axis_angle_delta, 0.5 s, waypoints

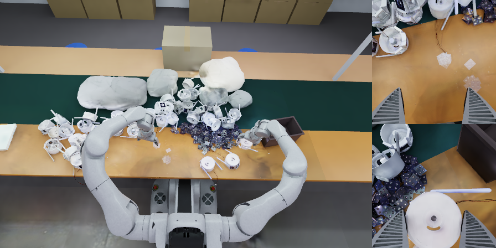R 602 -426 125, 28 1 -96, -40 -91 -13, 109. L 541 250 191, 14 11 -98, -18 -98 -13, 118. Camera -92 16 1373, 55 -1 -83, 1 -100 2

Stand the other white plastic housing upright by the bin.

right position: -0.1 -3.2 -4.6; rotation: -0.24 0.88 -0.41 1.3; gripper: 6.8
left position: 0.0 0.0 0.0; rotation: -0.71 -0.64 -0.30 0.1; gripper: 12.0
